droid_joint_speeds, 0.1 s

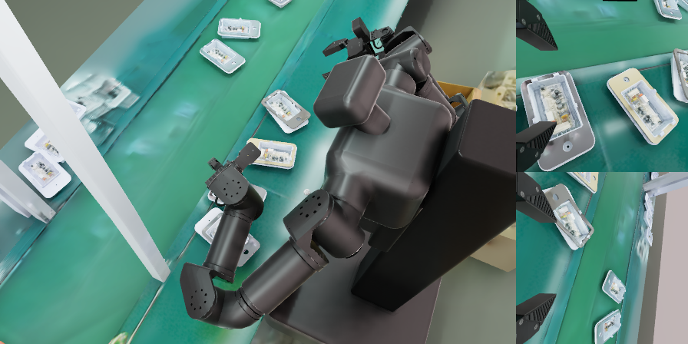R joints 42 -7 -63 -139 -14 39 68, 265 -460 139, 76 29 -58, 35 -94 0, 108. L joints -49 56 -71 -144 -13 61 -56, 358 64 83, 31 -36 -88, -89 23 -40, 108. Camera -8 586 1219, 23 -45 -86, -90 -44 -1

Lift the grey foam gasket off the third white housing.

[0.00, 0.00, 0.00, 0.00, 0.00, 0.00, 0.00, 0.00, -0.58, -0.50, -0.53, 0.45, -0.27, -0.33, -0.56, 0.00]
